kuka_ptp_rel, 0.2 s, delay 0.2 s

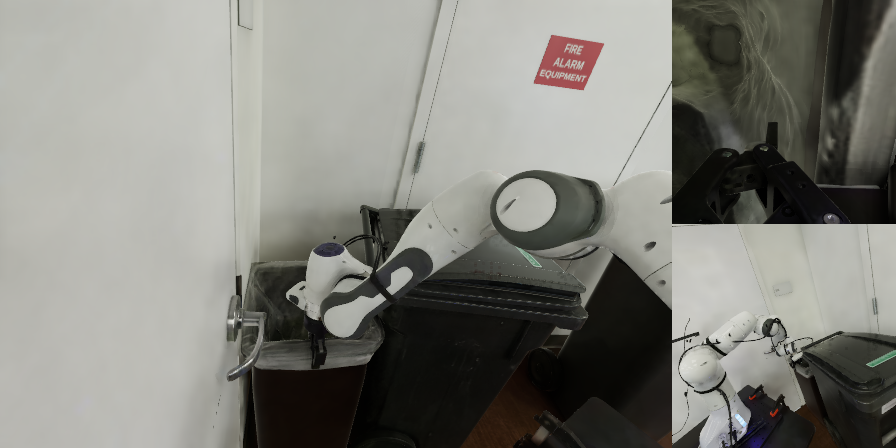R joints -10 69 22 -86 -39 147 -37, 648 129 -134, 1 0 -100, -94 35 -1, 61. Camera 149 480 591, 72 -52 -46, -53 -84 12

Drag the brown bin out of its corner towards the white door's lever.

PTP_REL {A1 -2.55, A2 0.78, A3 4.85, A4 5.49, A5 6.30, A6 -12.68, A7 -6.77}
GRIP(26.0)
